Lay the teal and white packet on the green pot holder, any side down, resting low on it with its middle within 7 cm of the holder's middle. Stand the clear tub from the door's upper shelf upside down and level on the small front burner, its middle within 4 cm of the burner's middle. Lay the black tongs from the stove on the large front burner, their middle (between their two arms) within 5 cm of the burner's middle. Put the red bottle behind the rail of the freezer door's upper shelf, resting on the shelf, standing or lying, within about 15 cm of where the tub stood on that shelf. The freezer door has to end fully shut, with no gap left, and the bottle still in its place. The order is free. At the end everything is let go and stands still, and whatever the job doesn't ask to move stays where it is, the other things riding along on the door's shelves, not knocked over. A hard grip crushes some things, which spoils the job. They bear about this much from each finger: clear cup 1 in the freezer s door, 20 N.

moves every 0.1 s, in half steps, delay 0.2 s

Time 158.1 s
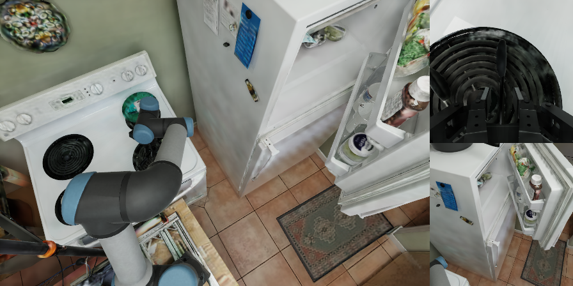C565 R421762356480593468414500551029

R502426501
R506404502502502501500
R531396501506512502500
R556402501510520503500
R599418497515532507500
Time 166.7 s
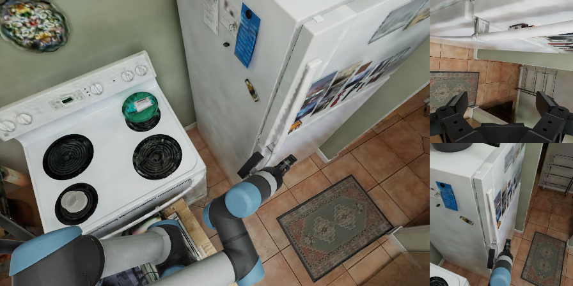C565 R561686311559564550549423542085

R499504497
R499504497
hold
hold
hold
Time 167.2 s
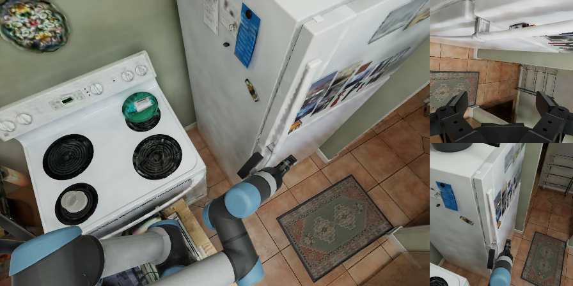C565 R561686311559564549549423541085

hold
hold
hold
hold
hold
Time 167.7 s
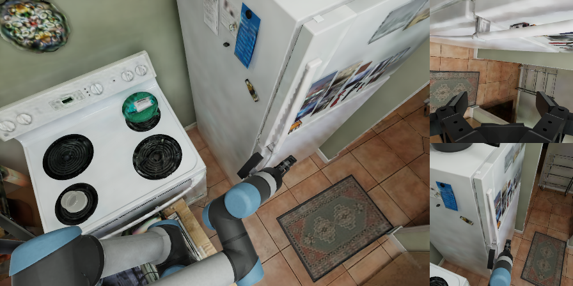C565 R560686311559564549549423541085

hold
hold
hold
hold
hold
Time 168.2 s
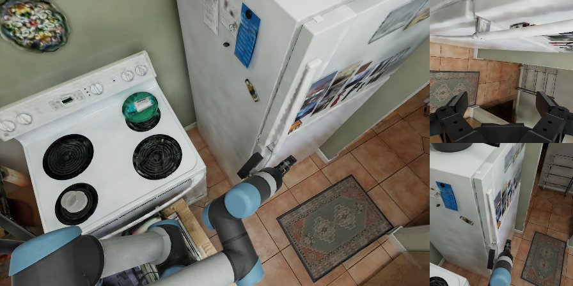C565 R560686311559564549549423541085

done
